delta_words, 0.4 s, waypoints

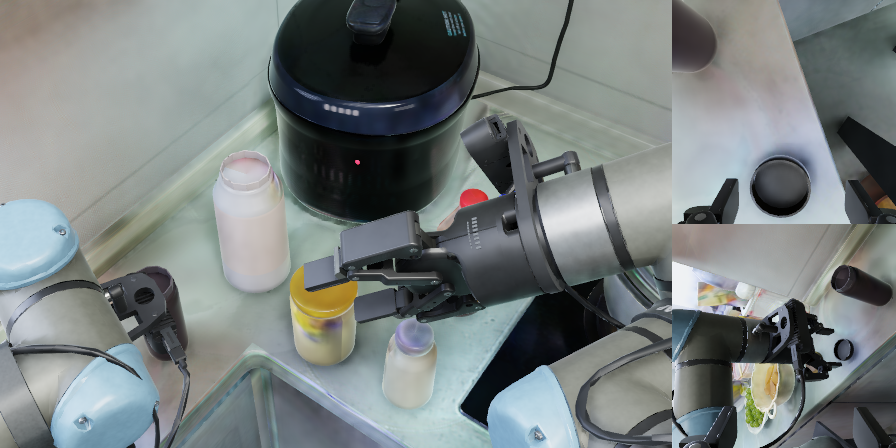R 0 488 368, -87 49 8, 49 84 23, 77. L -243 736 392, -1 100 6, 55 6 -84, 71. Camera 799, 0 74 67, 100 0 0

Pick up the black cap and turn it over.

R right 1 up 15 near 20 tipaway 13 ccw 7 tipleft 4 L left 23 down 2 near 3 tipnear 4 ccw 6 tipright 1 close 1
